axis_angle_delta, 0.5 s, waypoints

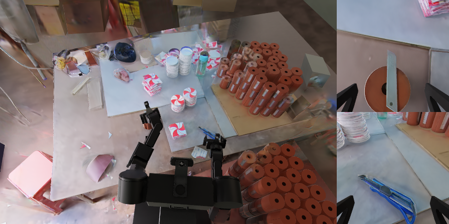R 438 -241 101, 93 -2 -37, -2 -100 0, 99. L 555 216 144, 57 33 -75, 50 -87 0, 86. Camera -179 50 1384, 53 2 -85, 6 -100 2

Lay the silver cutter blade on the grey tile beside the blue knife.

left position: 1.1 0.8 -2.3; rotation: 0.02 0.98 0.20 1.1; gripper: 3.5
